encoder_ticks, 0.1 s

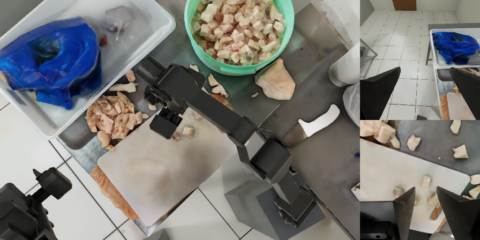R joints 20 122 101 -71 0 -9, 373 -88 120, -4 -1 -100, 50 -86 -1, 36. L joints 12 71 75 -44 -1 -1, 348 307 340, 74 17 -65, 23 -97 0, 86. Camera 180 15 1226, 15 -8 -99, -48 -88 0
2281,3442,3192,1244,2043,1940,36,2187,2857,2896,1545,2042,2039,86

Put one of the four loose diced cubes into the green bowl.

2275,3446,3172,1268,2040,2022,37,2187,2857,2896,1545,2042,2039,86
